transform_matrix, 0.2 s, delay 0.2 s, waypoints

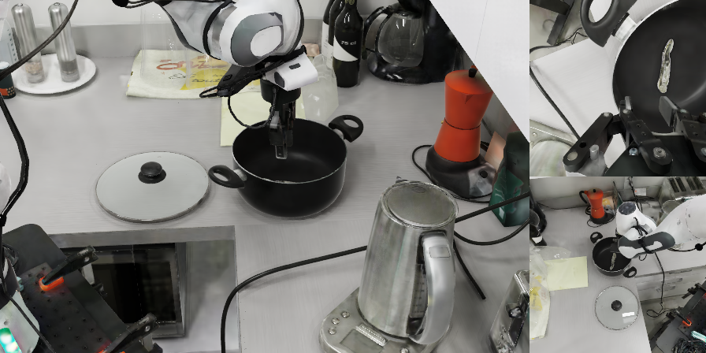R 620 37 157, 3 -6 -100, 82 57 -1, 42. Camera -119 -788 911, 51 62 -60, 77 -64 0
matrix: -0.565 0.824 0.032 0.620 0.822 0.566 -0.062 0.037 -0.070 -0.009 -0.998 0.157; gripper: 0.042

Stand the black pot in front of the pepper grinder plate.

matrix: -0.567 0.823 0.028 0.596 0.822 0.567 -0.041 0.030 -0.050 0.000 -0.999 0.156
